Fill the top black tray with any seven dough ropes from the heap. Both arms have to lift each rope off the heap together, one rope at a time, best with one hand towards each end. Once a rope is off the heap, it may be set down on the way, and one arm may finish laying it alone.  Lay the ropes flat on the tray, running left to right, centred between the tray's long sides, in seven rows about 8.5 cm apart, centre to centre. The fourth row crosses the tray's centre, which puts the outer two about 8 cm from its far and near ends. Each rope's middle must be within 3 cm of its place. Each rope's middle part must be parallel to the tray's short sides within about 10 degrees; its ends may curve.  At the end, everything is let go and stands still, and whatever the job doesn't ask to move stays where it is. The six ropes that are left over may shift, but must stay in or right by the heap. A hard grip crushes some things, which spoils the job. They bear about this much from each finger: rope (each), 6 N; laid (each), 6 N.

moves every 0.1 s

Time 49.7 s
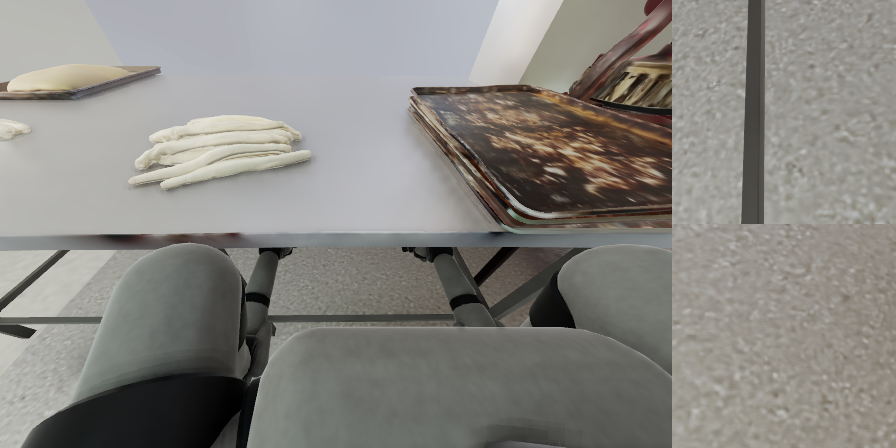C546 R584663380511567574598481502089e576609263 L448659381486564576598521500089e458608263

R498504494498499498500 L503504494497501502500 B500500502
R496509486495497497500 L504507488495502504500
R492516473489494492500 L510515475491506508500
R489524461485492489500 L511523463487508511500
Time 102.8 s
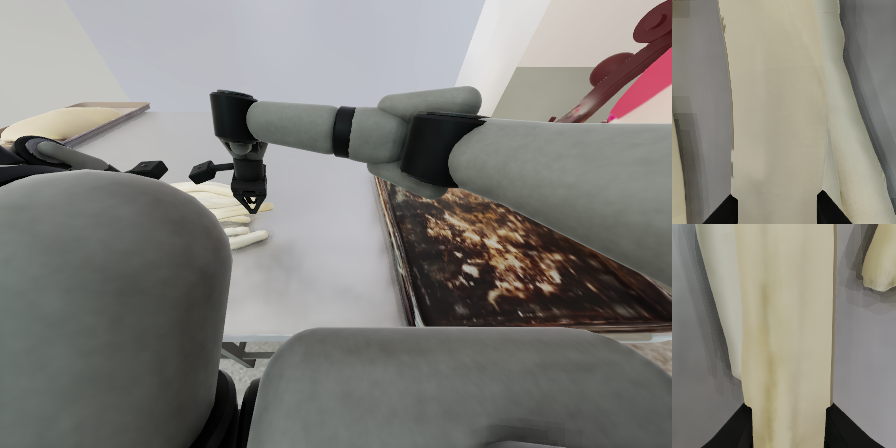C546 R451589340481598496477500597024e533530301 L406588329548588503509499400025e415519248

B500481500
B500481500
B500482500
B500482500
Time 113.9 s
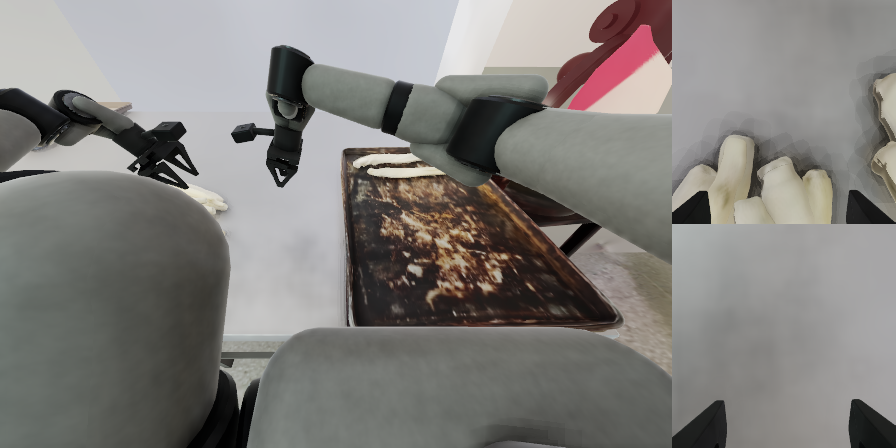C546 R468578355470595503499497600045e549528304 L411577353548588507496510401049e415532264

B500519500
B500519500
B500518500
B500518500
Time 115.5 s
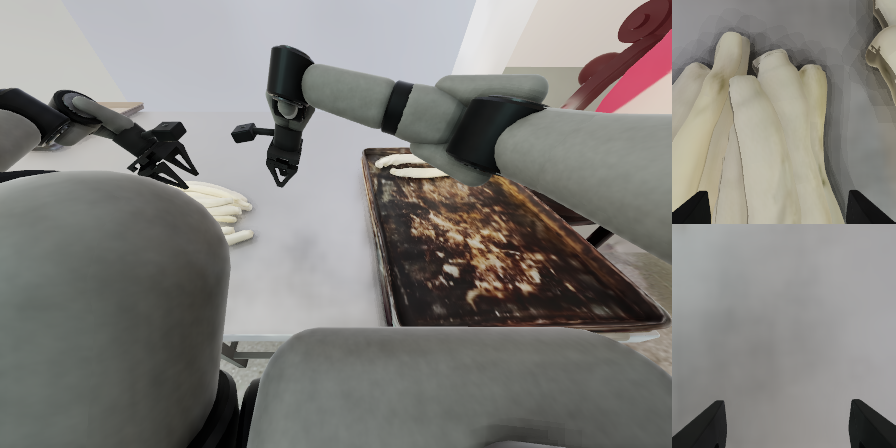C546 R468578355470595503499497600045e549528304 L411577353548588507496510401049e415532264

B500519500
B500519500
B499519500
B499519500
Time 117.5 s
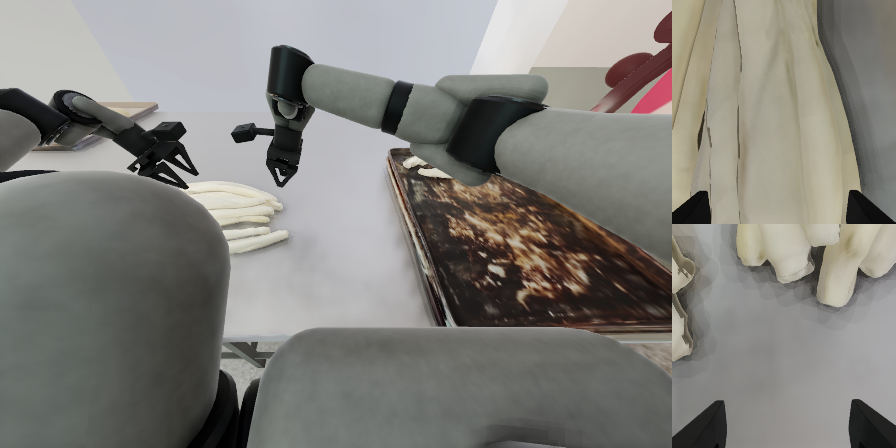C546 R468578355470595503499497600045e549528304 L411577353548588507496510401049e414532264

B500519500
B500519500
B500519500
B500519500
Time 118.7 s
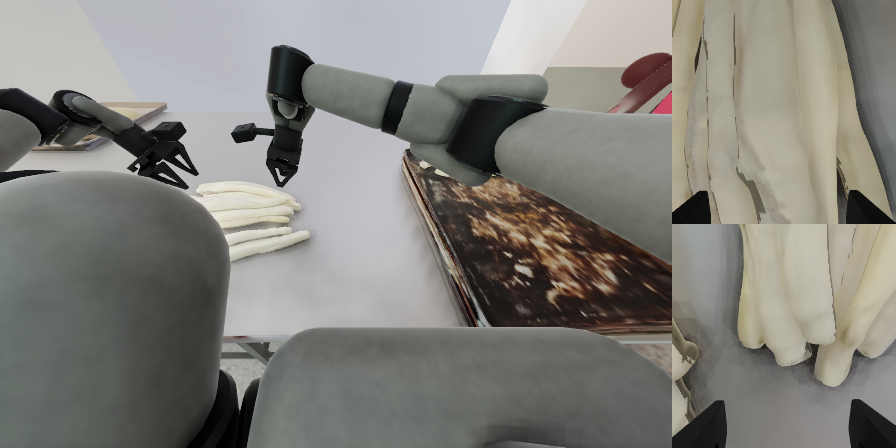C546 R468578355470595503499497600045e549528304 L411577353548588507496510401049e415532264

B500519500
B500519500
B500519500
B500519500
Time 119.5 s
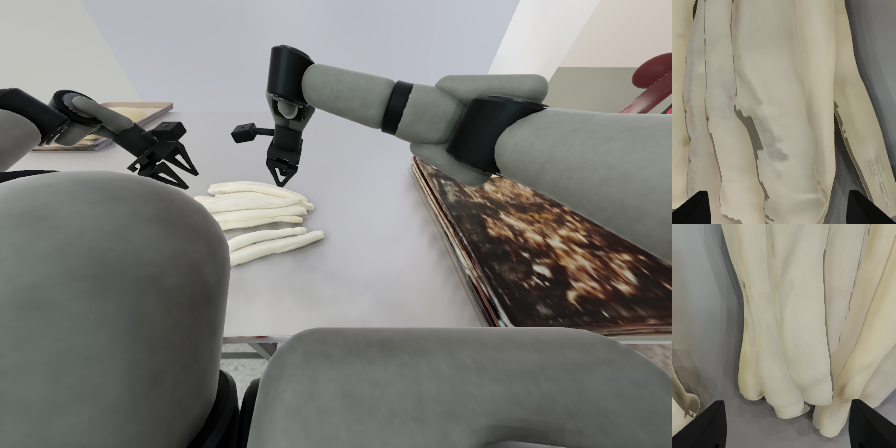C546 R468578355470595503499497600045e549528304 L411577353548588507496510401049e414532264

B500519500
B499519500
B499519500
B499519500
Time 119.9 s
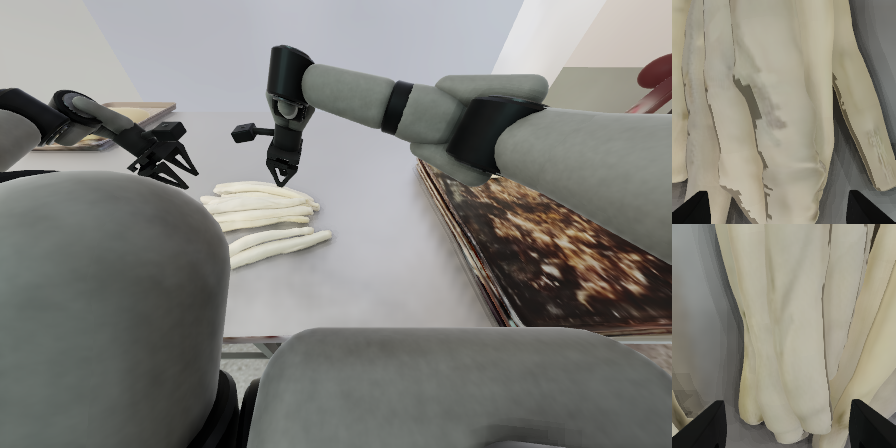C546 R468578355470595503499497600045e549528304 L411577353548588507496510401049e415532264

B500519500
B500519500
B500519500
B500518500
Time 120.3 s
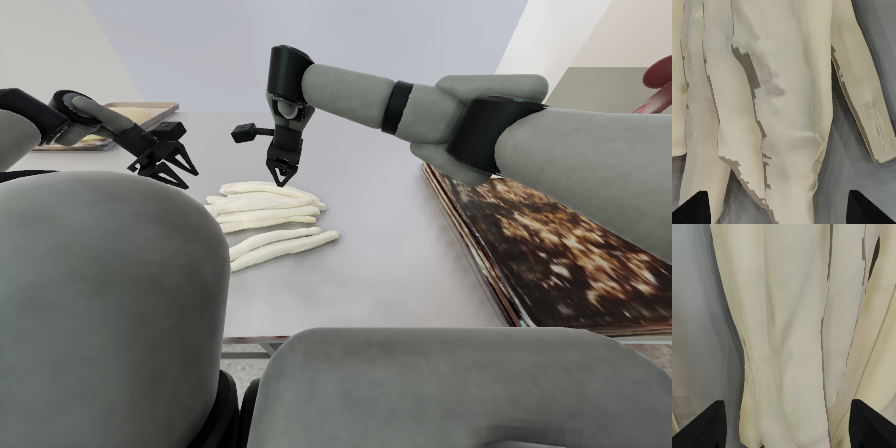C546 R468578355470595503499497600045e549528304 L411577353548588507496510401049e415532264

B500518500
B500518500
B500514500
B500509500
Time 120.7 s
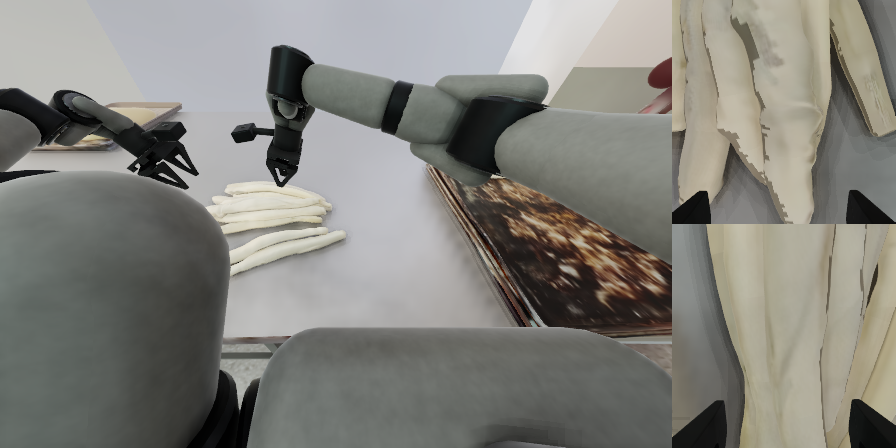C546 R468578355470595503499497600045e549528304 L411577353548588507496510401049e415532264

hold
hold
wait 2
R500505500 L502505500
R500510501 L504511500
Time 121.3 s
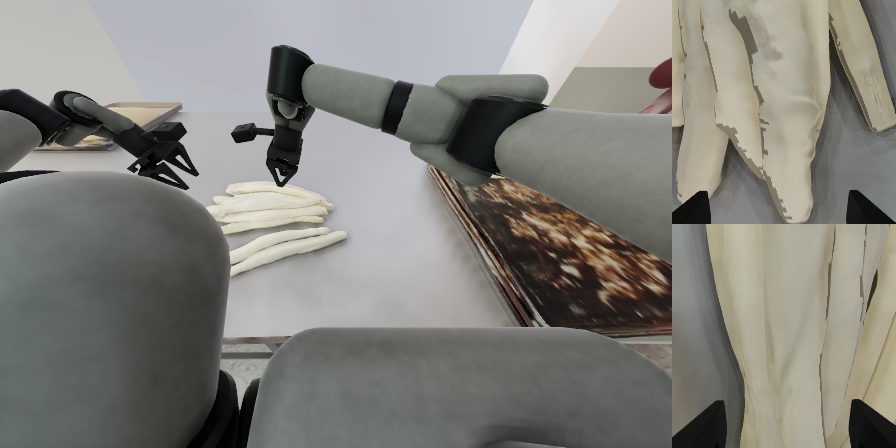C546 R468578355470595503499497600045e549529304 L411578353548587507496510401049e414533264

R501520502 L507526500
R501530502 L510536501
R501536501 L510541500499501500500
R500535501 L510540501
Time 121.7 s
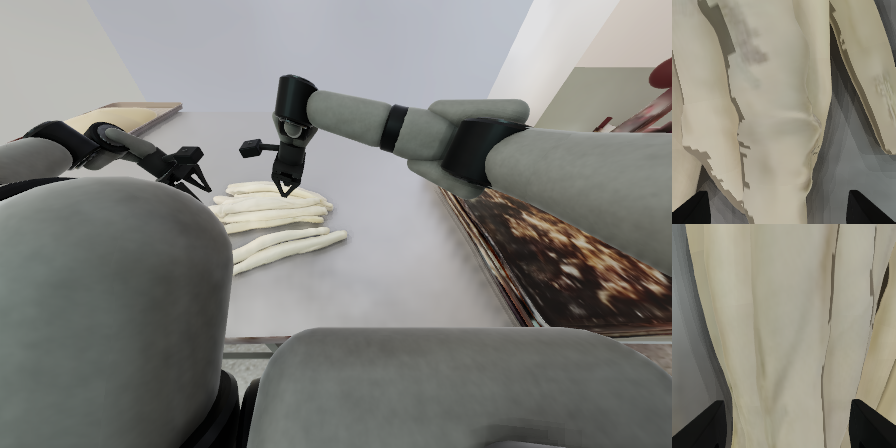C546 R468588356470595503499497600045e549534305 L414592353548588506496509400049e414536264

R500530501 L509532503
R500526500 L508527502
R499520500 L503518502
R499517500 L502514502
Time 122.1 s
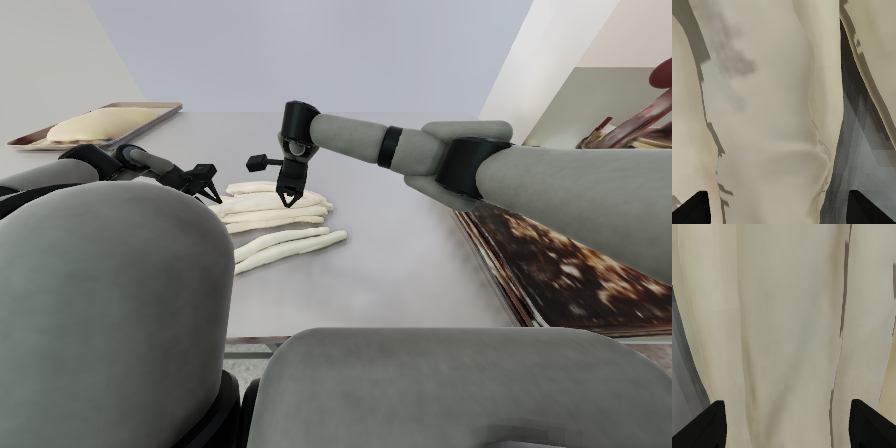C546 R468596357470595503499497600045e550539305 L417601353548588505495508400049e414540265

R499513500 L500510503e503500506
R499510500 L500507502e504499506
R500506500 L500502502
R500504499 L500500502
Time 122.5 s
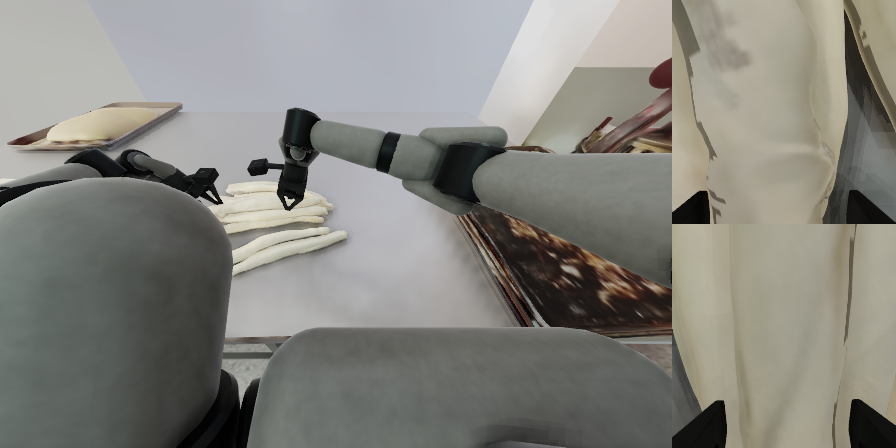C546 R468599357470595503499497600045e549541305 L417604353548588505495508400049e415541267

R500503499 L500500502
R500503499
R500503499
R500503499
hold
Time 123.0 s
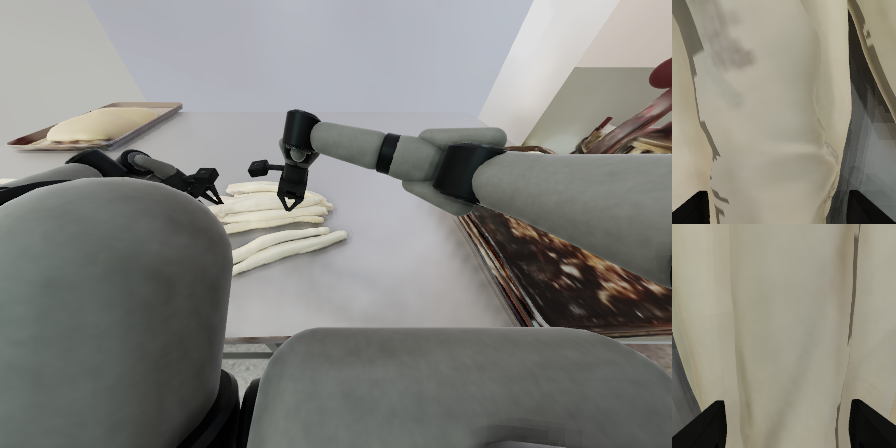C546 R468600357470596503499497600045e549541305 L417604354548588505495509401049e415541267

hold
hold
hold
R499499500501500500483 L500500501500500500482
R499499501501500500483 L500500502500500500482
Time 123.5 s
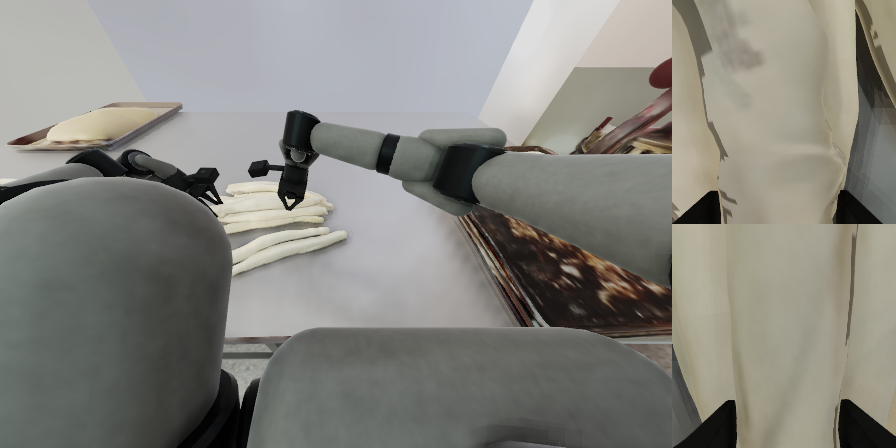C546 R468600357471595504499496600033e549542305 L417604354548587506495509401037e415541267

R500500501500500500492 L500499501500501500490
hold
R499497499 L500497500
R500495499 L500495500
R500488499 L501487499
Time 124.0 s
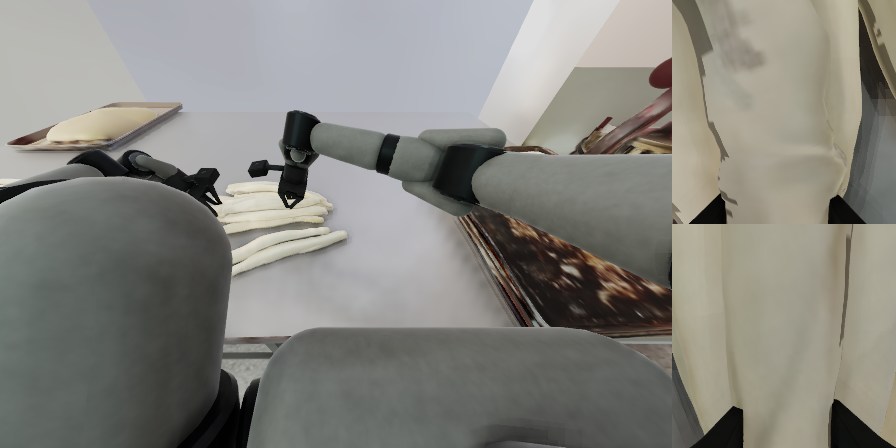C546 R468600357471595504499496600029e549541305 L417604355548587506495510401033e415541267

R501480499 L501479498
R502471495 L503470496
R504464495 L505464495
R503469495 L505468495
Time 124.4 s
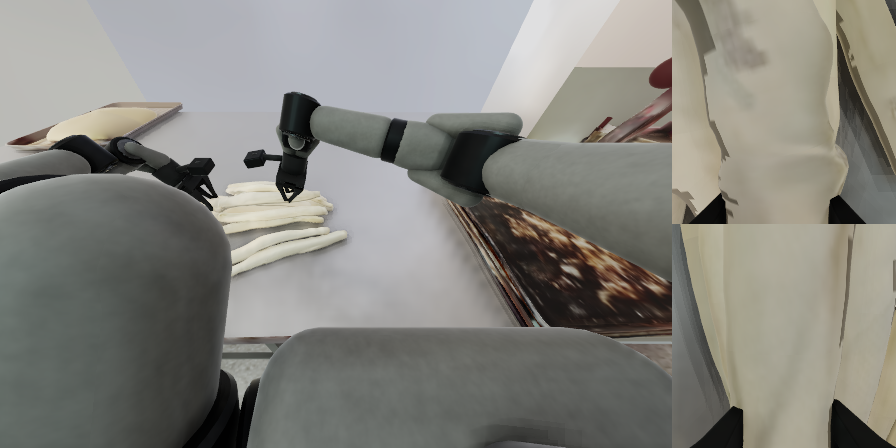C546 R469591356471596504498496600029e551537305 L418595353548588506495509401033e415536264

R504477496 L504476496
R503488497 L503488497
R501492499 L503493499
R500495500 L503495499
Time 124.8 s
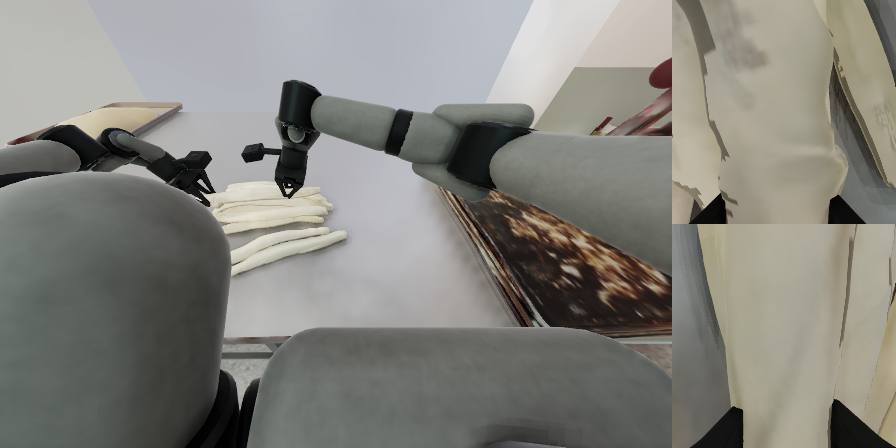C546 R470588354471596503498496600029e552535305 L418592352548588506495509401033e414533263

R500495500 L502495500
R500494500 L502494500
R501494500 L502495500
R500495500 L502496500
R499497500 L501497500
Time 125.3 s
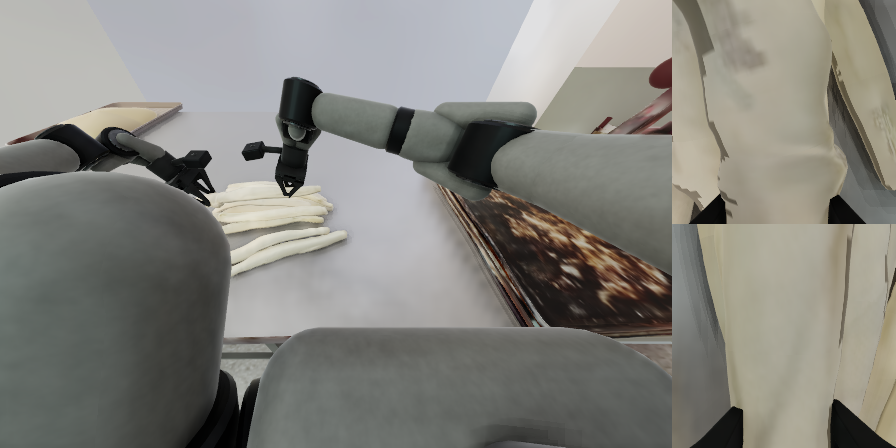C546 R470587355471595503499496600029e552534305 L418592352548587506495509401033e414533263

R499498499 L501498500
L501498500
L501498500
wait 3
B500496500
B500491500
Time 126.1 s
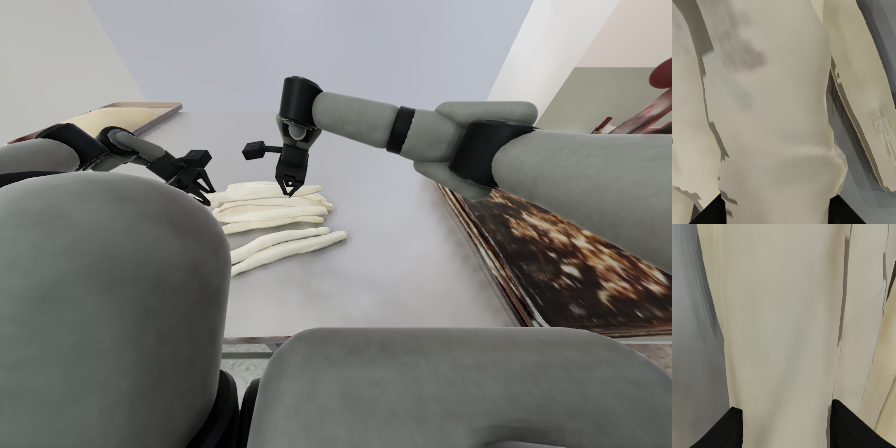C546 R470587355470595503499496600029e553534305 L419591352548587505495509401033e415533262

B500486500
B500482500
B500481500
B500481500
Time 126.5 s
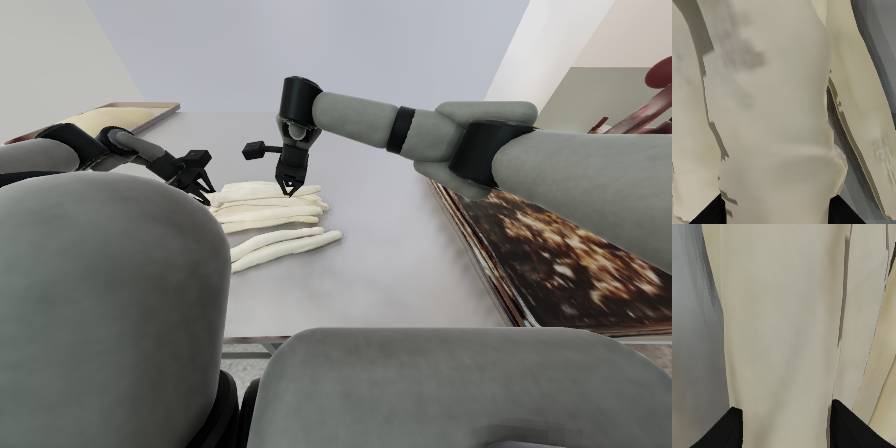C546 R470587355470595503499496600029e552534305 L419591352548587505495509401033e414533262

B500481499
B500482500
B500482500
B500482500
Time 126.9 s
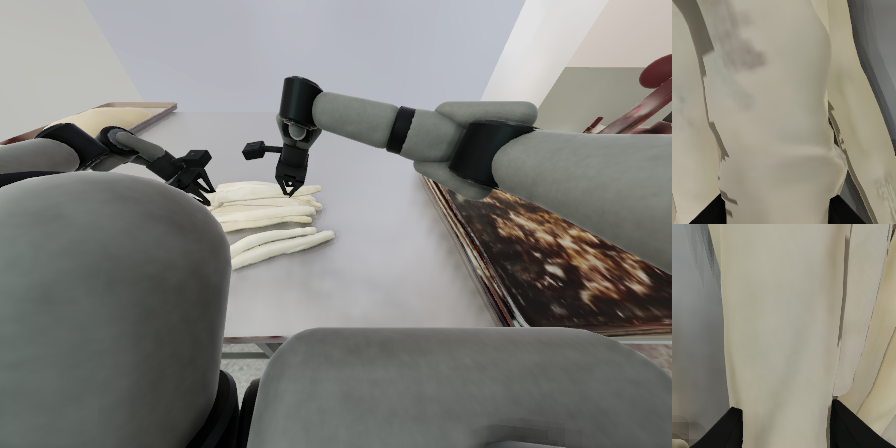C546 R470587355470595503499496600029e552534305 L419591352548587505495509401033e414533262

B500482500
B500481500
B500481500
B500481500
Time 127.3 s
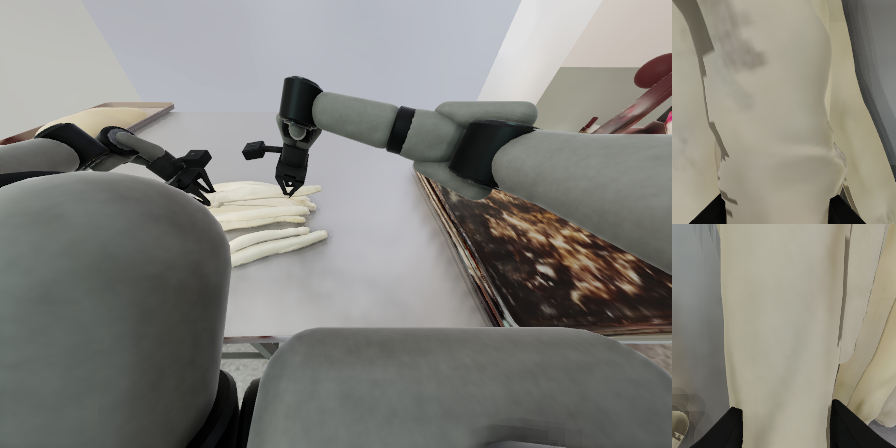C546 R470587355470595503499496600029e552534305 L419591352548587505495509401033e414533262

B500481500
B500481500
B500482500
B500482500
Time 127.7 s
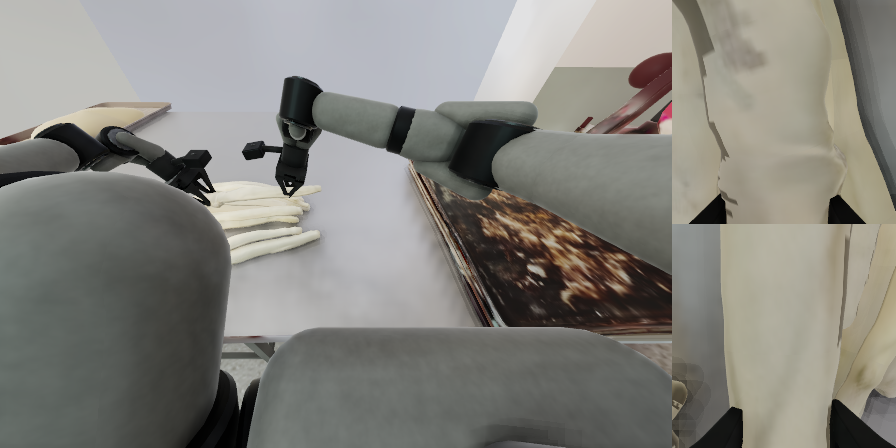C546 R470587355470595503499496600029e552534305 L419591352548587505495509401033e414533262

B500482500
B500481500
B500481500
B500481500
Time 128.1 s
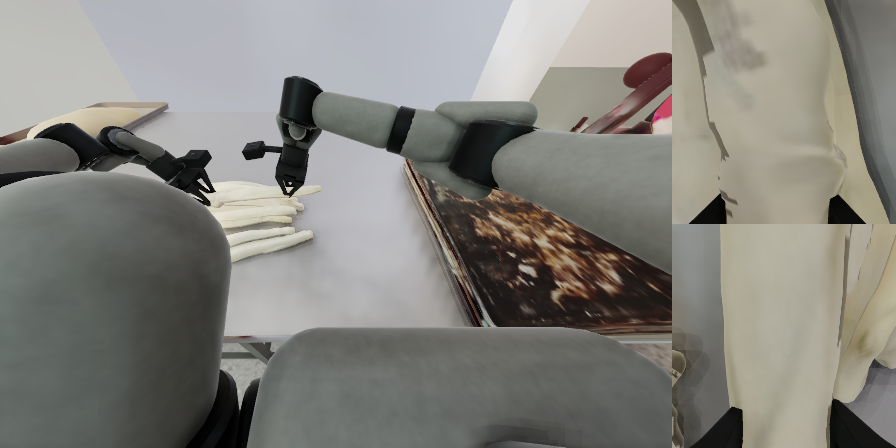C546 R470587355470595503499496600029e552534305 L419591352548587505495509401033e414533262

B500481500
B500482500
B500482500
B500482500
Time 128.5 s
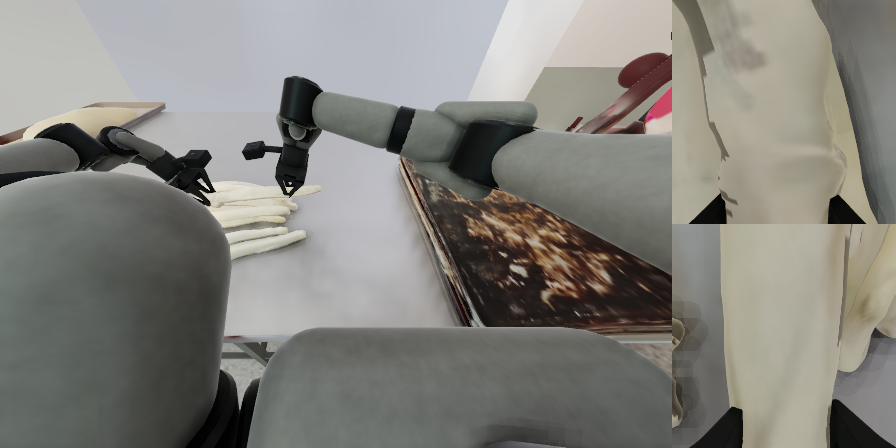C546 R470587355470595503499496600029e552534305 L419591352548587505495509401033e414533262

B500481500
B500481500
B500481500
B500481500
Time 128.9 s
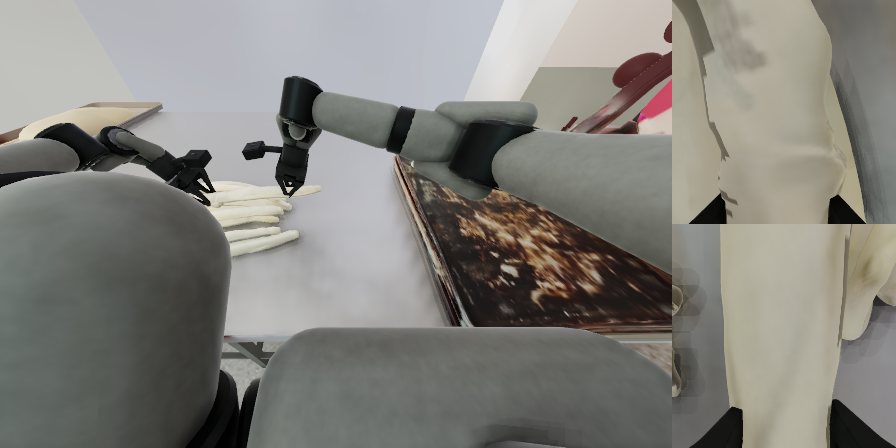C546 R470587355470595503499496600029e552534305 L419591352548587505495509401033e414533262

B500482500
B500482500
B500482500
B500481500
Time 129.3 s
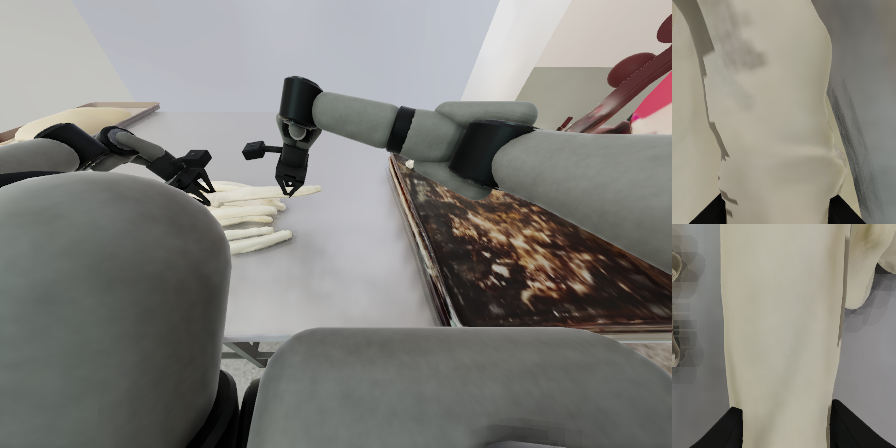C546 R470587355470595503499496600029e552534305 L419591352548587505495509401033e414533262

B500486500
B500491500
hold
hold
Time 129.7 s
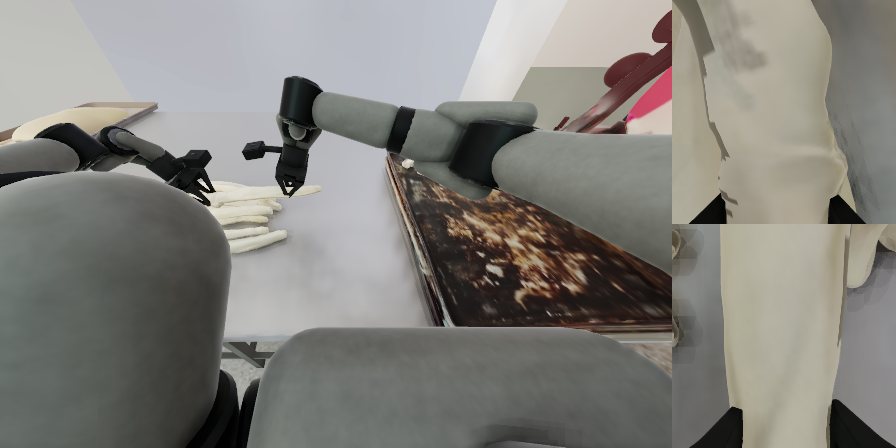C546 R470587355470595503499496600029e553534305 L419591352548587505495509401033e414533262

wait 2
R507497501 L506497501
R513495502 L512495502
R526492502 L526491504
R537490505502501500500 L536489506502500500500
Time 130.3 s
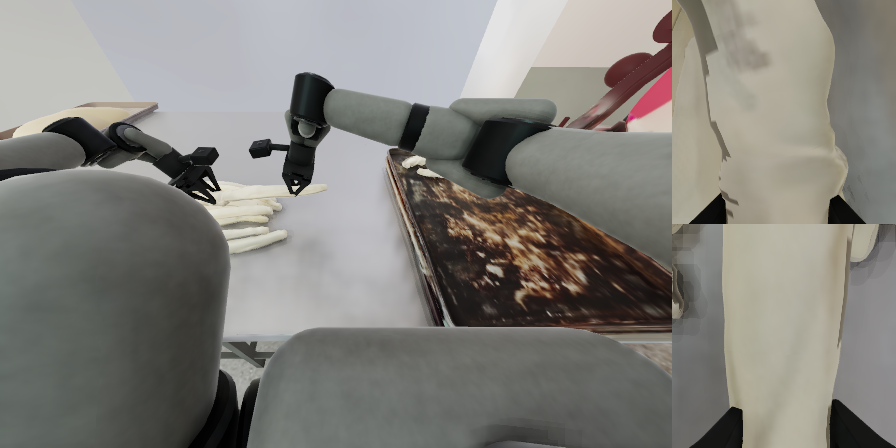C546 R476585354470595503498496600029e559533305 L425590352547588505495508400033e415531262

R552489507 L550487507503501501500
R561488508502502500500 L558485509503501501500
R568490509503501501500 L565487510504502501500
R571493510504501501500 L568491511504502501500
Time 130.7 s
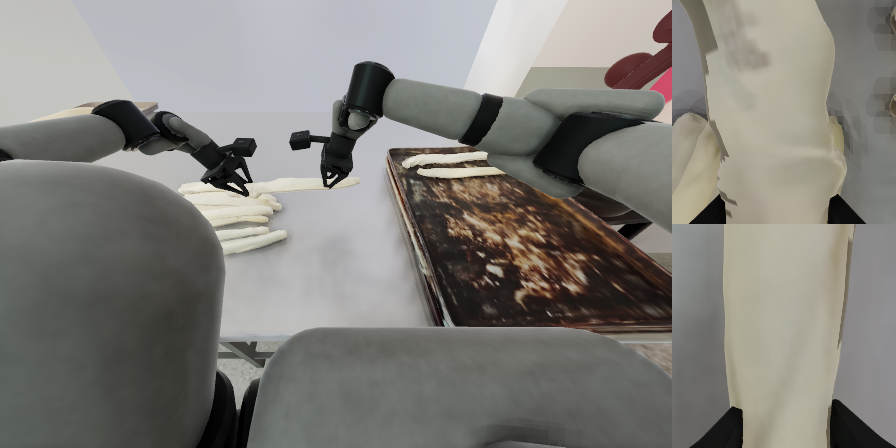C546 R500581357470595508499492600029e579531300 L448585355546588508495512401033e416528262

R573498509503502501500 L571495510504502501500
R573501508502503501500 L572496510504503501500
R574502507502503501500 L572496510504503500500
R574501507502502501500 L572495511504502500500
